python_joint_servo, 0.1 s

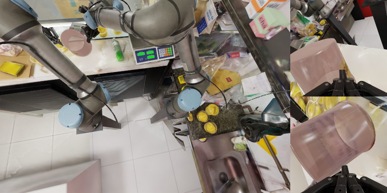R joints -47 -134 -68 -65 133 3, 531 258 133, -41 53 -74, 50 -55 -67, 0. L joints -50 -126 -76 -121 67 209, 517 429 132, -35 -76 -55, -49 65 -58, 0. Camera -116 4 751, 29 -12 -95, -15 -99 8
right.servo_j([-0.818, -2.341, -1.185, -1.131, 2.317, 0.045])
right.gripper.move(0.000)
left.servo_j([-0.880, -2.201, -1.326, -2.104, 1.176, 3.647])
left.gripper.move(0.000)

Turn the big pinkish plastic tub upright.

right.servo_j([-0.803, -2.301, -1.245, -1.037, 2.268, 0.057])
left.servo_j([-0.882, -2.162, -1.369, -2.051, 1.152, 3.693])
